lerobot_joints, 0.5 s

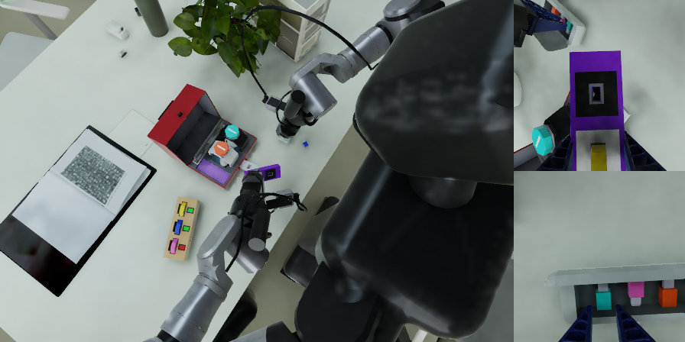R joints -42 -57 64 -118 -45 76 -20, 284 -198 38, 18 0 -98, 3 -100 0, 21. L joints -54 67 -87 -131 14 27 124, 269 18 125, 23 -69 -69, -46 55 -70, 40. Camera 154 190 918, 15 -22 -96, -83 -56 0
{"right_j1.pos": -42.1, "right_j2.pos": -57.4, "right_j3.pos": 63.7, "right_j4.pos": -118.1, "right_j5.pos": -45.1, "right_j6.pos": 75.8, "right_j7.pos": -20.3, "right_grip.pos": 20, "left_j1.pos": -53.7, "left_j2.pos": 66.7, "left_j3.pos": -87.1, "left_j4.pos": -130.6, "left_j5.pos": 14.3, "left_j6.pos": 26.5, "left_j7.pos": 123.7, "left_grip.pos": 39}

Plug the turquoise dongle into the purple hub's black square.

{"right_j1.pos": -41.3, "right_j2.pos": -55.8, "right_j3.pos": 64.7, "right_j4.pos": -115.1, "right_j5.pos": -43.3, "right_j6.pos": 73.8, "right_j7.pos": -21.2, "right_grip.pos": 0, "left_j1.pos": -53.7, "left_j2.pos": 66.7, "left_j3.pos": -87.1, "left_j4.pos": -130.6, "left_j5.pos": 14.3, "left_j6.pos": 26.5, "left_j7.pos": 123.7, "left_grip.pos": 0}
